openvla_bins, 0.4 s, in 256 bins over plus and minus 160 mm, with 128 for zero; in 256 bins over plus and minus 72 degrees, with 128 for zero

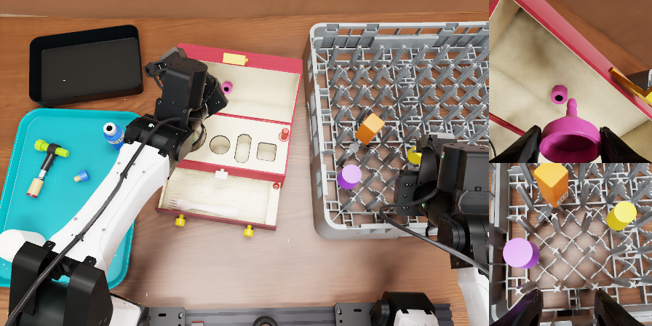R 292 31 725, 2 -24 97, 100 4 -1, 31. L -72 -145 796, 19 -48 86, 80 -43 -42, 36. Camera 907, 1 -33 -94

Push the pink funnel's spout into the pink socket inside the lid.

128 128 128 128 128 128 93 143 126 167 129 126 136 90
